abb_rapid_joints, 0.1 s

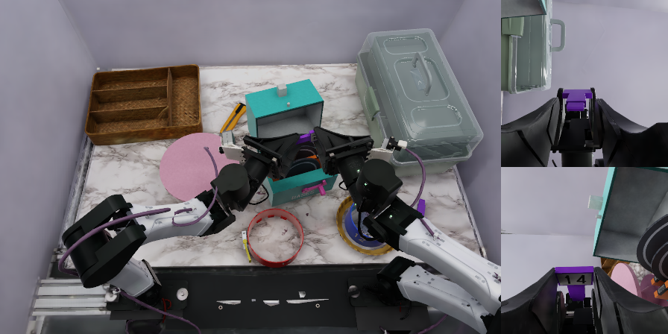R joints 37 51 29 21 24 83, 298 -125 275, 97 22 -3, 0 -13 -99, 37. L joints -56 87 40 53 -22 -95, 285 -55 267, 83 -55 9, -1 15 99, 38. Camera -156 38 956, 48 0 -88, -1 -100 -1
T_ROB_R: MoveAbsJ [37.3,50.9,28.9,20.6,24.4,82.8], vmax, fine, tool0;
T_ROB_R: g_MoveTo 37.1;
T_ROB_L: MoveAbsJ [-55.9,87.3,39.7,53.5,-22.0,-95.2], vmax, fine, tool0;
T_ROB_L: g_MoveTo 38.2;

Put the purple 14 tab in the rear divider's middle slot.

T_ROB_R: MoveAbsJ [34.2,46.9,31.1,14.0,22.9,74.7], vmax, fine, tool0;
T_ROB_R: g_MoveTo 0.0;
T_ROB_L: MoveAbsJ [-59.2,79.1,31.1,51.9,-25.5,-94.4], vmax, fine, tool0;
T_ROB_L: g_MoveTo 38.5;
